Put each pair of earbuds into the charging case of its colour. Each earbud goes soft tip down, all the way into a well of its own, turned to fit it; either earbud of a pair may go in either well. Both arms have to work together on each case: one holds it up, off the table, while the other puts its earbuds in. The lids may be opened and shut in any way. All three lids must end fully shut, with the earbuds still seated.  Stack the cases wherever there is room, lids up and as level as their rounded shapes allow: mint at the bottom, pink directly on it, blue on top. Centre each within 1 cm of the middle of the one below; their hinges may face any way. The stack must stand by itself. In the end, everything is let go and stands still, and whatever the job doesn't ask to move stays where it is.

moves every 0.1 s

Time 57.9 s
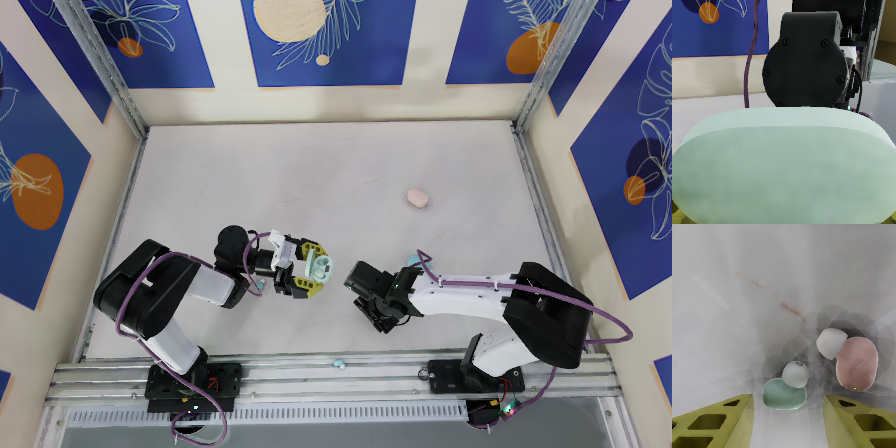C559 R516738333480596519567528431035 L493697341599502485485499401058

R500500503
R501500502
R501500502
R501500502
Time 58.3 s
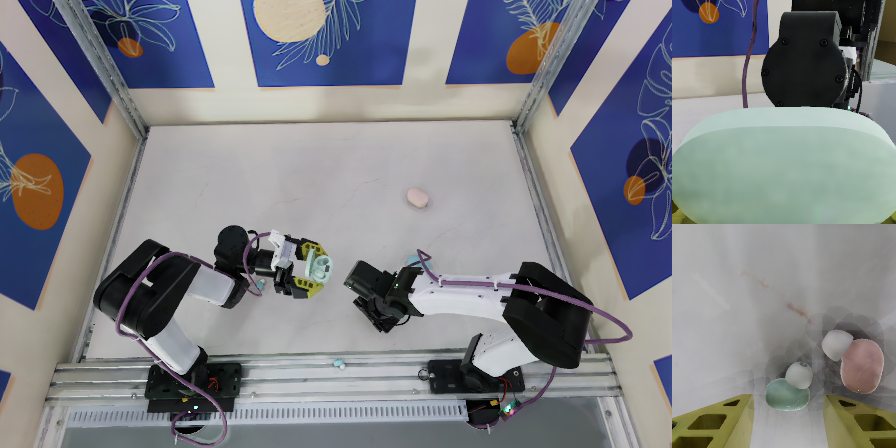C559 R515738333480596519569528433035 L493697341599502485485499401058

hold
hold
R501500501500501500495
R501500501500501500495
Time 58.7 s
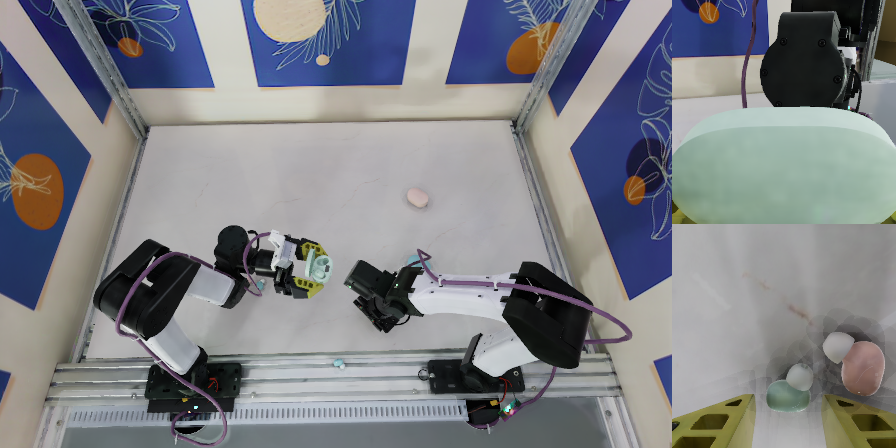C559 R516738334480596519569528433032 L493697341599502485485499401058

R501500501500501500493
R500500500500500500493
R500500500500500500493
R500500500500500500493
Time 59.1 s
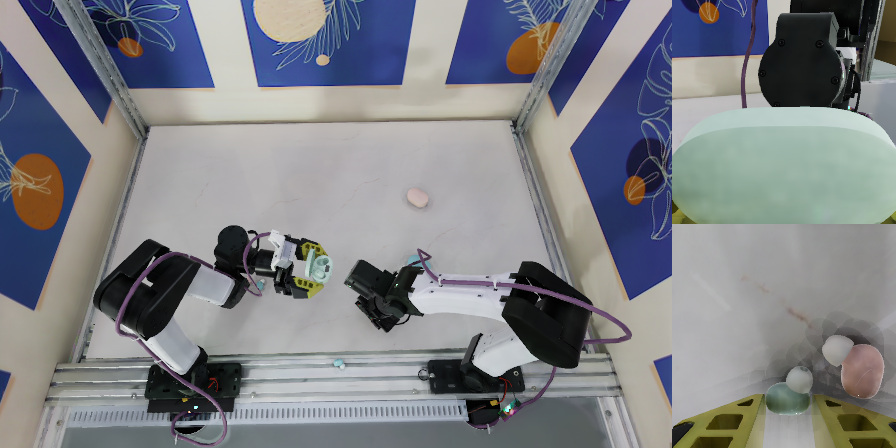C559 R516738334480596519569528433022 L493697341599502485485499401058

R500500500500500500493
R500500500500500500493
R500500500500500500493
R500500500500500500495
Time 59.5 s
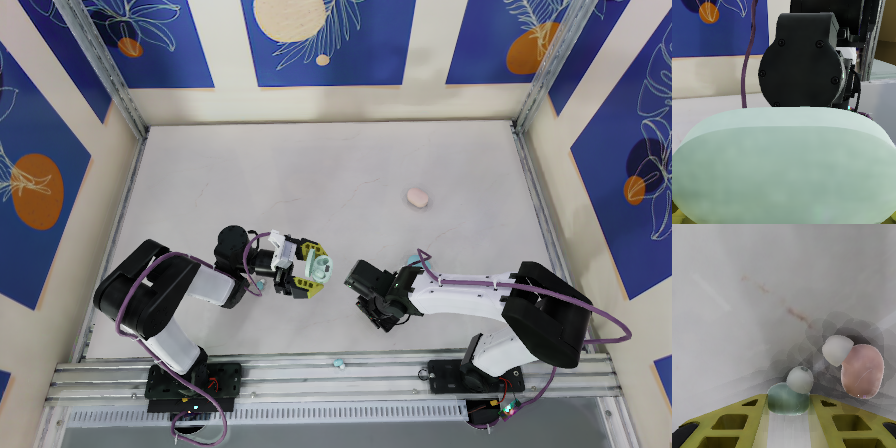C559 R516738334480596519569528433020 L493697341599502485485499401058

R500500500500500500495
R500500500500500500506
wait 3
R501487499498499501500 L500500486506505499490
R501475497497498501500 L501500473512510497490
